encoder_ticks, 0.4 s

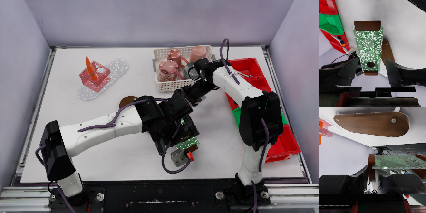R joints 19 110 88 -64 -47 75, 293 -46 166, -19 71 -67, -83 -48 -27, 19. L joints -65 99 92 -60 4 92, 194 -56 186, 10 -39 -92, -35 85 -40, 91. Camera -173 2 946, 52 -1 -86, -1 -100 0
2266,3297,3049,1324,1509,2897,19,1310,3172,3099,1362,2097,3097,91

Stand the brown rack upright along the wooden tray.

2266,3297,3050,1324,1509,2897,0,1316,3196,3080,1408,2108,3102,92
